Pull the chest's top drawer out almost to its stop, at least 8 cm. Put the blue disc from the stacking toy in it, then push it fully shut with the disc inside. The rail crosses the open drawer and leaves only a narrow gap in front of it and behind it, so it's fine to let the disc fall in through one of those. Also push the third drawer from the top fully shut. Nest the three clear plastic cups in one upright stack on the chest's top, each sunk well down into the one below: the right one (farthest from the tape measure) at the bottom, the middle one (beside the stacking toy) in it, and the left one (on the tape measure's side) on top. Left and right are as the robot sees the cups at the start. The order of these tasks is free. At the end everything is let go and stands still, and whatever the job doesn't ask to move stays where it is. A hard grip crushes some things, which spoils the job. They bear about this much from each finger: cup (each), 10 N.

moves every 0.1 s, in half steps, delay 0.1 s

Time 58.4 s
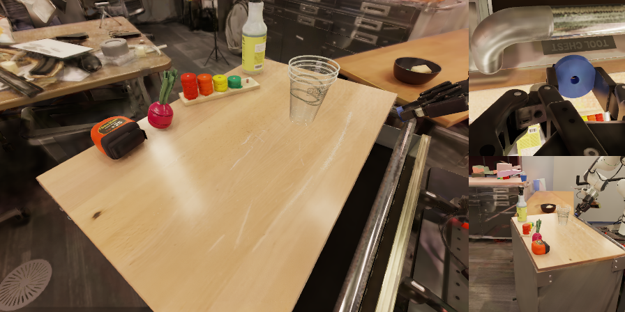C544 R598579357430567526453484413036e579463271

R498506511503496502515
R497504512503496502515
R497504512503496502509
R526488498492494490500
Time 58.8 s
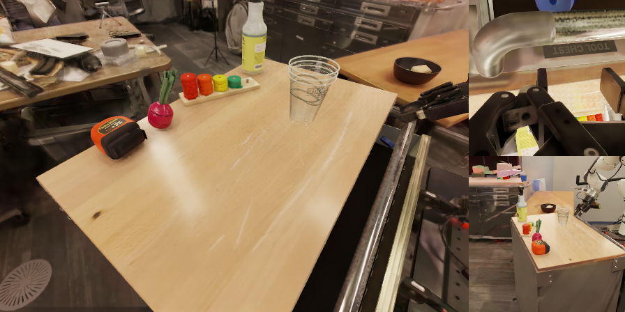C544 R598580357430566526453484413050e580462273

R554472481483490479500
R581478465473492468486
R595490455468496462486
R600518444464500457471
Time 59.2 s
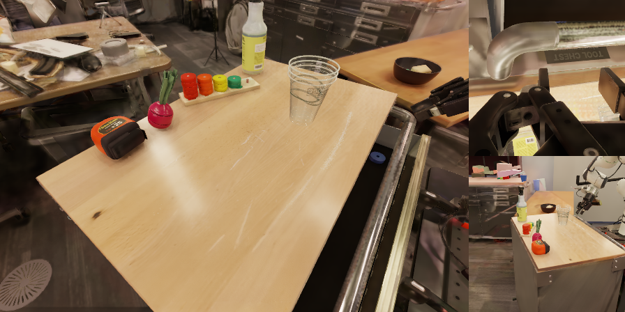C544 R606578355434573518456482412043e581461274

R607536437463502454480e432568505
R611548435463504451464e430574518
R615554432461506450473
R585538451471506461482
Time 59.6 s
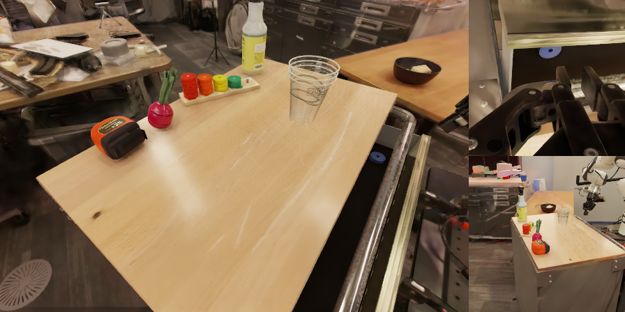C544 R620584347449586505453477415014e576466275

R554518469481506475492
R530504484488506485500
R518498491491504489500
R516498491492504490500
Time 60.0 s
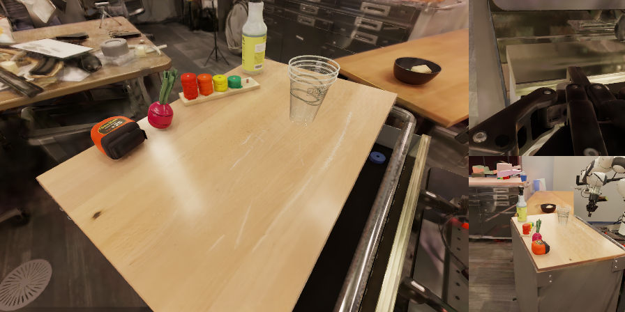C544 R627587343458591499450476417000e573470278

R513498492491504492500
R512498493493504493500
R506498494496502495500
R501498496
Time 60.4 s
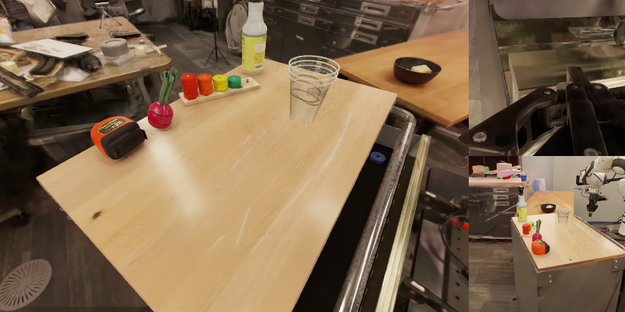C544 R629587342461592497448476418000e572471278

R498498496
R495498497
R494498498
R494500498
